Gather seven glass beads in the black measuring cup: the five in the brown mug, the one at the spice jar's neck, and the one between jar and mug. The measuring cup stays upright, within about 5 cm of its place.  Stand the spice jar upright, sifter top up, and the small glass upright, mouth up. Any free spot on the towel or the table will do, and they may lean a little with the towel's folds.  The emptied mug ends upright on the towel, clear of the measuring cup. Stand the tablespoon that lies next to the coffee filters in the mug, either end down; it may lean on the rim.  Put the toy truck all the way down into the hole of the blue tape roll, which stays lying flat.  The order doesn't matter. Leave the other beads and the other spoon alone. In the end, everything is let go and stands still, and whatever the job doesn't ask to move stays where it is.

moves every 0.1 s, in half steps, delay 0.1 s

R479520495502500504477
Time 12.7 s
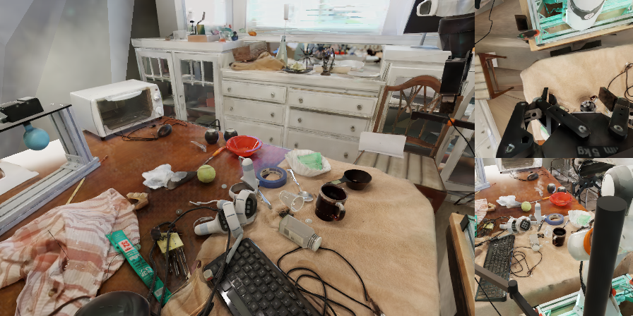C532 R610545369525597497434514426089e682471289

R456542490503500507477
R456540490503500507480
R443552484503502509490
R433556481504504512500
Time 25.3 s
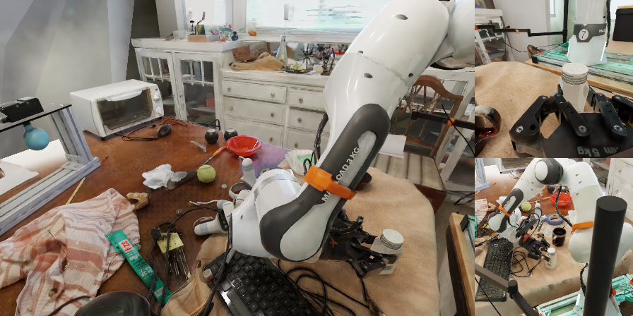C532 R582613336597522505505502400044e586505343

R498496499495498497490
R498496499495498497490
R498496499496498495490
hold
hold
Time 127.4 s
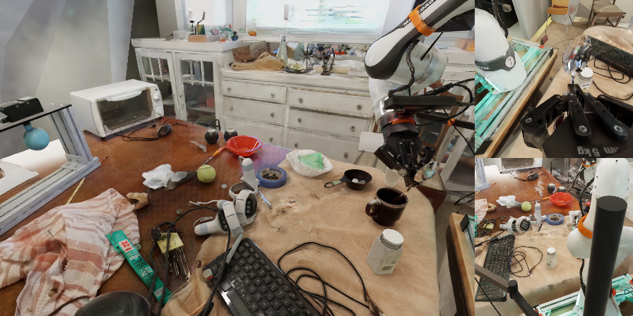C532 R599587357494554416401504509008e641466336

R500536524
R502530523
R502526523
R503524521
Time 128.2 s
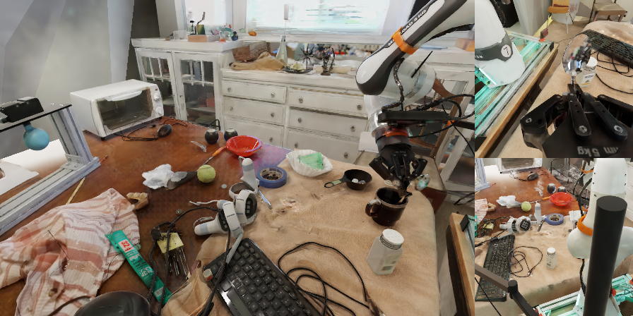C532 R599595359495554416400504509008e635469342

R503516517
R502512516
R502506516
R500504514
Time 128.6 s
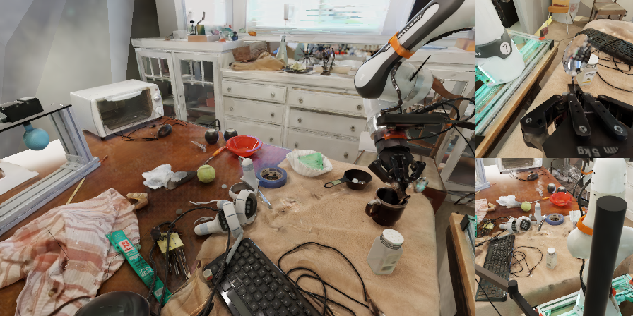C532 R600597359495553416400504509008e634470343

R500504514
R501504513
R502502511
R500502507
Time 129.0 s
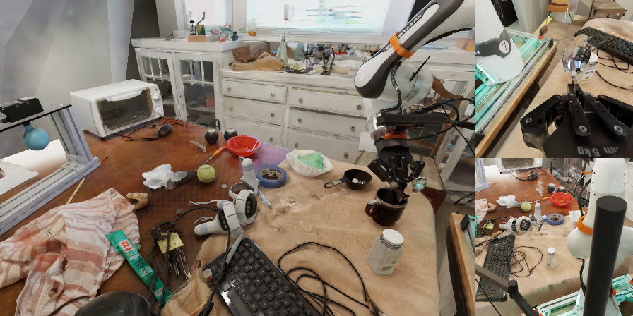C532 R600597360493554416401504510008e634470343

hold
hold
hold
hold
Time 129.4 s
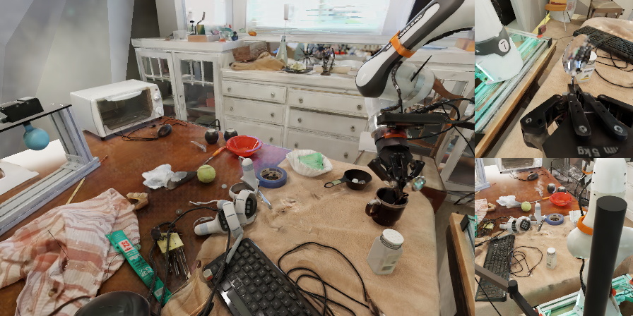C532 R600598361492555417401503511008e635470344

hold
hold
hold
R502500501498500499540
R502500501498500499540
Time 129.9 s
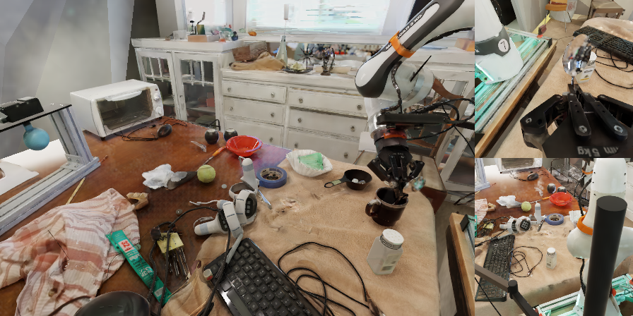C532 R599598361493555417401503511009e635470344

R502498504498500499540
R502496504498500499540
R504482519501500498540
R505468532504500498540
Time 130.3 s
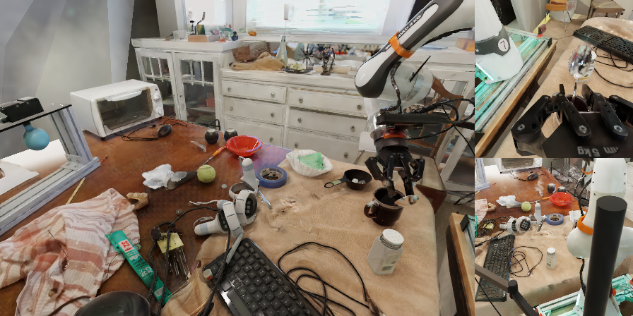C532 R599598362492555417401503511042e635470344

R508438549514500497540
R513412559523500494533
R518400556529498493525
R521394548529498493516
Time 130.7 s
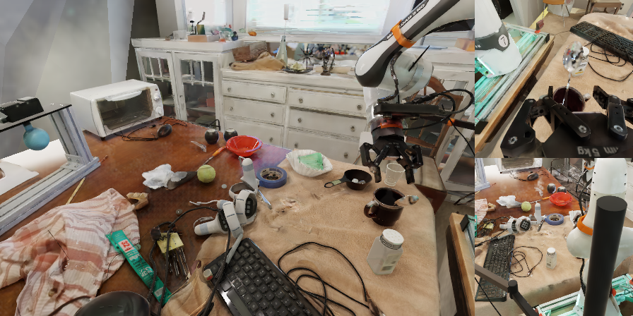C532 R598593370491560421401502512078e637469342

R522410532526498493507
R523428520521500495500
R523454506512500493500
R524476497506498492500
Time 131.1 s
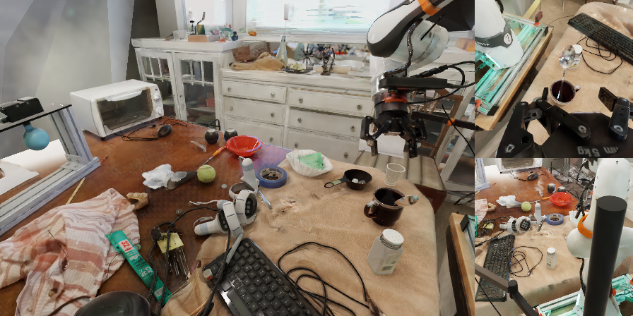C532 R598581377491570429401500512089e643465334

R523488491503498492500
R522494488500498493500
R521494487500498493500
R521494487500498493500
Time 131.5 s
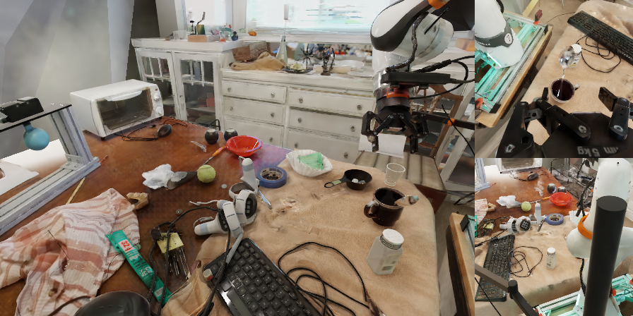C532 R599579378491571430401500513089e645464332

R517494490
R511494491
R506494494
R502496497
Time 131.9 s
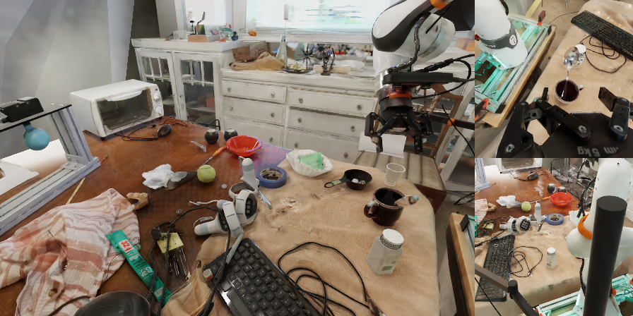C532 R601579377494571430401503512089e645464331

hold
hold
hold
hold
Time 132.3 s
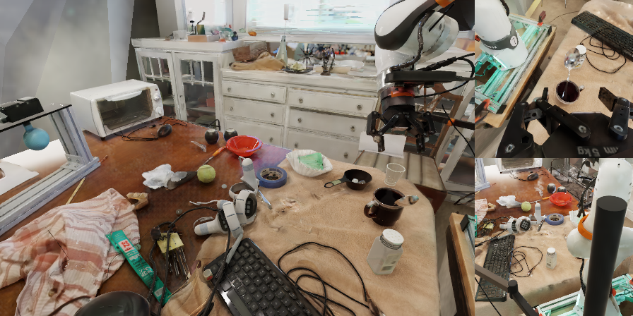C532 R601578376494572430401503512089e646464330

hold
hold
hold
hold
